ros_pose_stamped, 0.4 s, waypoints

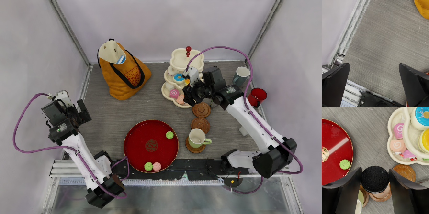R 280 -104 259, 49 61 -62, 78 -63 0, 45. L 178 418 248, 69 33 -65, 43 -90 -1, 86. Camera -185 -6 963, 50 4 -86, 1 -100 -4
right_pose: {position: {x: 0.2799, y: -0.1040, z: 0.2592}, orientation: {x: -0.812, y: -0.390, z: -0.393, w: 0.187}}
right_gripper: {position: 0.0453}
left_pose: {position: {x: 0.1782, y: 0.4178, z: 0.2477}, orientation: {x: -0.886, y: -0.197, z: -0.410, w: 0.094}}
left_gripper: {position: 0.0857}

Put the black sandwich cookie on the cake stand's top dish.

right_pose: {position: {x: 0.4141, y: -0.1456, z: 0.3417}, orientation: {x: -0.758, y: -0.375, z: -0.478, w: 0.236}}
right_gripper: {position: 0.0382}
left_pose: {position: {x: 0.1782, y: 0.4177, z: 0.2477}, orientation: {x: -0.885, y: -0.197, z: -0.410, w: 0.094}}
left_gripper: {position: 0.0859}
